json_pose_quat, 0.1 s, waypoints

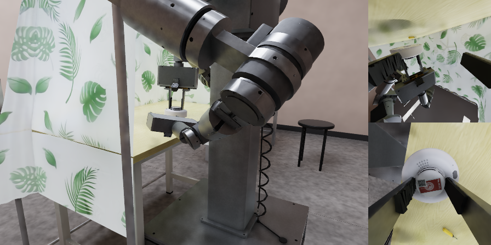R 211 -15 98, 4 6 -100, 94 33 5, 46. L 178 114 78, 78 -63 -1, 62 76 21, 96. Camera -369 835 278, 52 -82 -24, -84 -54 0
{"right": {"position": [0.211, -0.015, 0.098], "rotation": [0.004, -0.580, -0.814, -0.036], "gripper": 0.046}, "left": {"position": [0.178, 0.114, 0.078], "rotation": [0.686, 0.305, 0.640, -0.164], "gripper": 0.096}}

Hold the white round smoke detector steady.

{"right": {"position": [0.211, 0.013, 0.101], "rotation": [0.013, -0.711, -0.700, -0.056], "gripper": 0.035}, "left": {"position": [0.177, 0.114, 0.078], "rotation": [0.689, 0.306, 0.636, -0.165]}}
